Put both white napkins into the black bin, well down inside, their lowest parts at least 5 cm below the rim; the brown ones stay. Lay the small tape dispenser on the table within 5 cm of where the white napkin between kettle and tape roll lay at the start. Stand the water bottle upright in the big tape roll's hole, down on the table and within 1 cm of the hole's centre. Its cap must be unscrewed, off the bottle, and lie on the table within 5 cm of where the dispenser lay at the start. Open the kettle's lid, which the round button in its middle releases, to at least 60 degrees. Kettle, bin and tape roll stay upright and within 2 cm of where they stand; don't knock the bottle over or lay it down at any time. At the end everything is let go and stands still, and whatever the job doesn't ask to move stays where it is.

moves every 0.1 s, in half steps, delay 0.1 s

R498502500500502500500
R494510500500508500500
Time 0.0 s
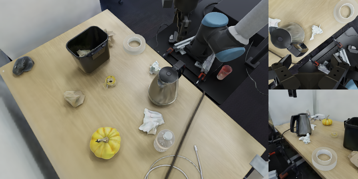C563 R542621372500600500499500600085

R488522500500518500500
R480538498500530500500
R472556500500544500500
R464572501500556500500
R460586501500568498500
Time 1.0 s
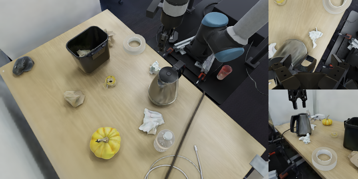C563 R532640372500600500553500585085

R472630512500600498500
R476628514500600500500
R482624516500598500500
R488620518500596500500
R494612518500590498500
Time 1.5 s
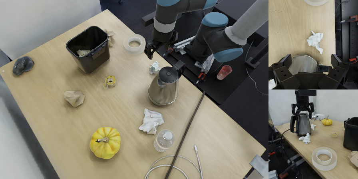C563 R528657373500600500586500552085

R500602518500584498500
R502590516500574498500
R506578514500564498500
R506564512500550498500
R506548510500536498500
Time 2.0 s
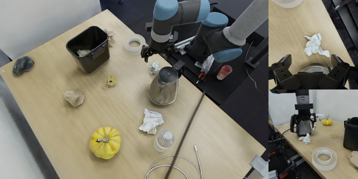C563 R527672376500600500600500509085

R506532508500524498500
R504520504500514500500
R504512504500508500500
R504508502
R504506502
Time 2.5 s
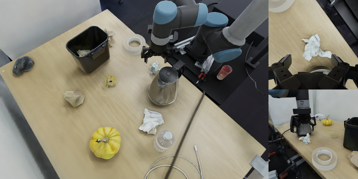C563 R528675376500600500600500500085

R502504502
hold
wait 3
R500510504
R500522510500502498500
R498532514
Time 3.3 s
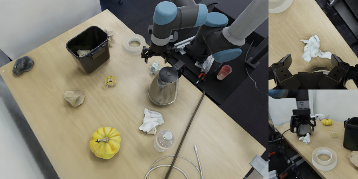C563 R528676377500600500600500499085

R498534514500504498500
R498538514
R498540510
R498544510500504500500
R498538506
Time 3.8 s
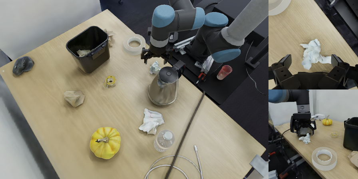C563 R528682379501600500600499497085

R500540504
R500540502
R500538502
R500540500
R500542500
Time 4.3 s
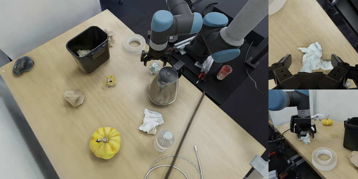C563 R528688379501600500600499496085

R500532500500500500460
R500522500500500500460
R500512500500500500460
R500506500
R500504500500500500460
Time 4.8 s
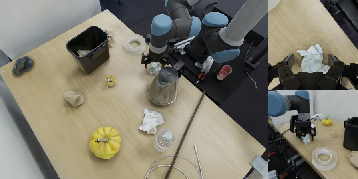C563 R528692379501600500600499496057

R500502500500500500469
R500500500500500500481
R500500500500500500481
R500498500500500500489
R500498500500500500489
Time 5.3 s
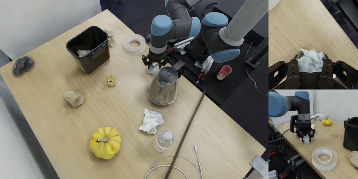C563 R528692379501600500600499496038

R500498500500500500489
hold
hold
hold
hold
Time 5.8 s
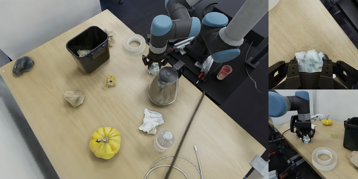C563 R528692379501600500600499496038

R496468500
R494436500
R466404507500490500490
R440382511500480500490
R412372518500470500490
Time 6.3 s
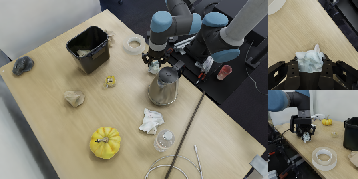C563 R526684380501600500600499498037

R394368522500464500490
R382366524500460502490
R376368526500458500490
R374368526500456500490
R372370528500456500490
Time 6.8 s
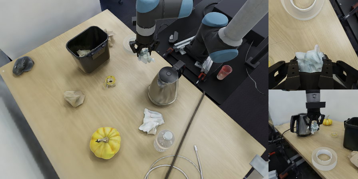C563 R509664383501600500598499517037

R372370528500456500490
R372372528500456500490
R380380526500460500490
R388388524500462500490
R418420517500472500490
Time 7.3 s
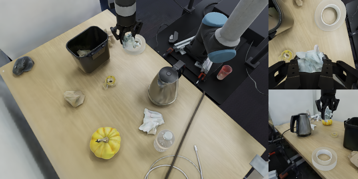C563 R490645387500600500592500539037

R444448511500482500490
R468472507500490500490
R484488502
R492496502
R496500500
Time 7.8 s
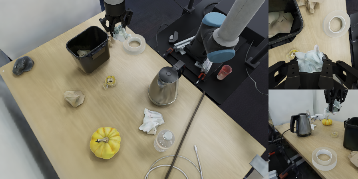C563 R484638388500600500589500546037

hold
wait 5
R476500504500494500490
R418500513500482500490
R344504527500464500490
R281514542500448500490
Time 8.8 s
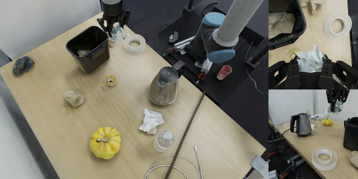C563 R478638389500600500587500550037

R257526550500442500490
R285532550500448500490
R347528537500464500490
R406520526500478500490
R450512515500488500490
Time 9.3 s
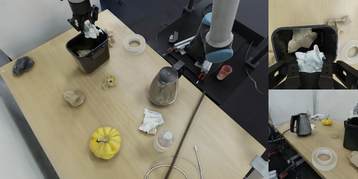C563 R448642395500600500572500570037

R476506508500494500490
R490502504
R496500502
hold
hold
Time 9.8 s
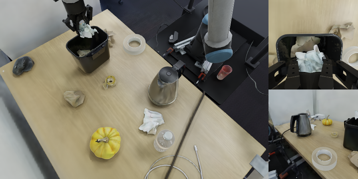C563 R445642396500600500570500572037

hold
hold
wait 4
R502512498
R506524496
R508534494
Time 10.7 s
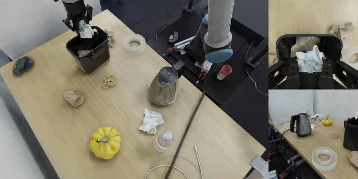C563 R445643396500600500570500572037

R508534494
R508538494
R506540492
R506542492
R506538492500498502490
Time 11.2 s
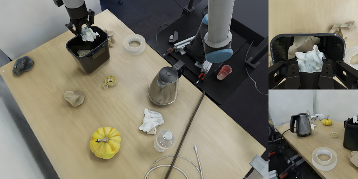C563 R446649396501600500570500571037

R504542492
R502544494
R502546494
R500544494
R500546494
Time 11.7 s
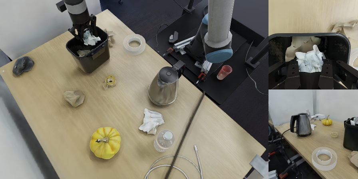C563 R447655396500600500570500571036

R500548494500498500490
R500550494500498500490
R500548494500498500490
R500548496
R500550496
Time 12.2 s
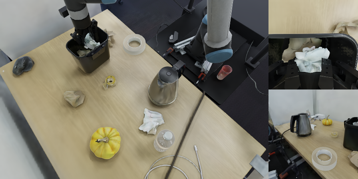C563 R447661396500600500570500572035

R500550496
R500546496
R500548496
R500548496
R500552496
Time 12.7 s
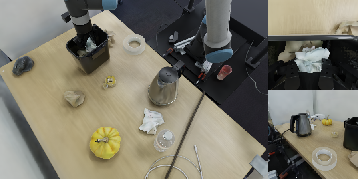C563 R447668396500600500570500572035

R500544496
R500546496
R500546496
R500544496
R500546496
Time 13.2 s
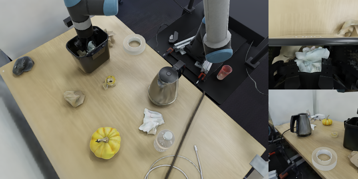C563 R447674396500600500570500572035

R502546496
R502538496500498500523
R502528496500498500523
R500518496500498498523
R500510496500498498523
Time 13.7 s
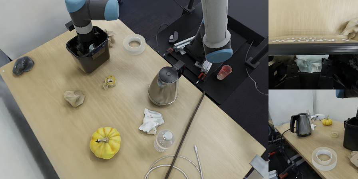C563 R447679396500600500570500572042

R500508496500498500516
R500504496
R500502496
hold
hold
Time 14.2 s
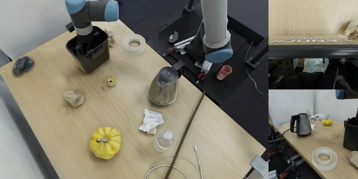C563 R447680395500600500569500572058

hold
hold
hold
R500468500
R500436500
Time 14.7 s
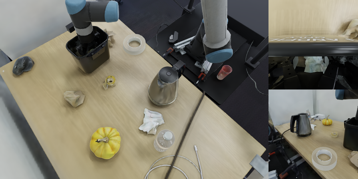C563 R447680395500600500569500573058

R500392500
R498356500
R500334496500504500500
R502320490
R502358492500504500505
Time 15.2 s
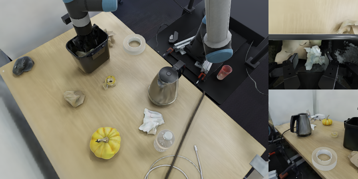C563 R447663395500600500569500572058

R509370460504516500505
R517382432506526498505
R524386400510538498510
R530386377512546498506
R534388363514550498510
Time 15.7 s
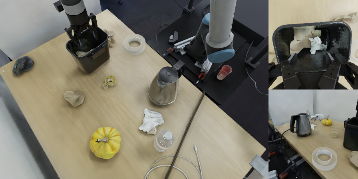C563 R449645386502600503577497563063

R526414394510540500510
R528418389510542500506
R526424398510540500508
R526426396510540500500
R519442420508530500500
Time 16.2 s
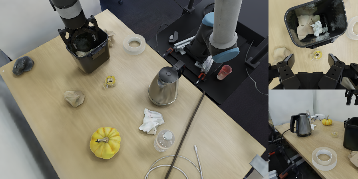C563 R453632368503600508589493544073

R513460446506520500500
R507476470504512500500
R504488486502506500500
R502494494
R500496498
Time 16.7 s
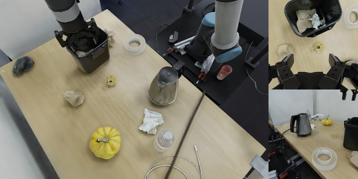C563 R454628361504599510593492536076

hold
hold
hold
hold
hold
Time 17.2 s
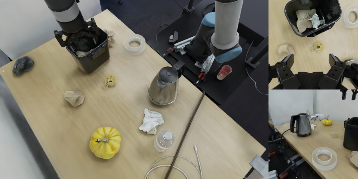C563 R454627361504599510593492536076

R500508500500502500500
R502530498502510500500
R506564492506524500500
R510602488508538500500
R520640484512552502500
R530672481516564504500
R544694481518572506500
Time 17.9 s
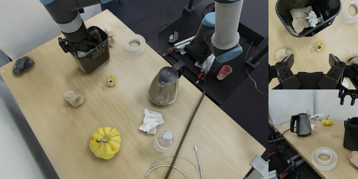C563 R456640360506599513598492519076

R556704483520578506500
R568704487520578508500
R574694491520576510500
R576674495518568510500
R570646499516558508500
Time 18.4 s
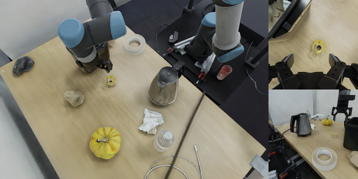C563 R464670358509598520598495479076

R556610501512542506500
R538572501508528504500
R524542502506516502500
R512522500504508502500
R506512500
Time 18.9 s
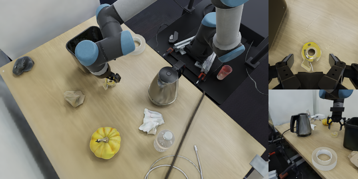C563 R471682358511597524592499461076

R504508500
R502504500
R502504500
hold
hold
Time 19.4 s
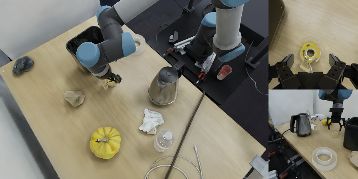C563 R471683358510596524592500461076

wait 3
R500510504
R500522508
R500528510498502500500
R500534512
R500540514
R500532512
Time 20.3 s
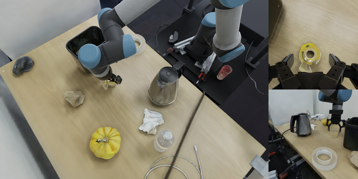C563 R472686358510597524592500461076

R500532512
R500530510
R500524508500500500460
R500516508500500500460
R500510506500500500460
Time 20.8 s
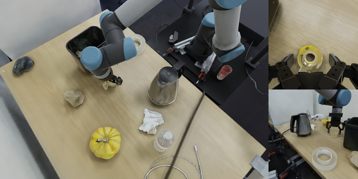C563 R472691359510597524592500461076

R498504506
R498502506500502500460
R498502504500502500460
R498502504500502500460
R498502504500502500460
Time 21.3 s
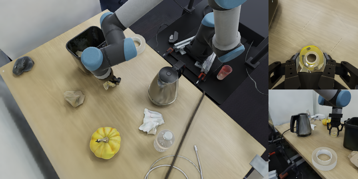C563 R472692360510597524592500461049

R498502504
R498502504
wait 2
R498476498
R496450492
R508430502500498498490
R522416510
R522430512
R518448510
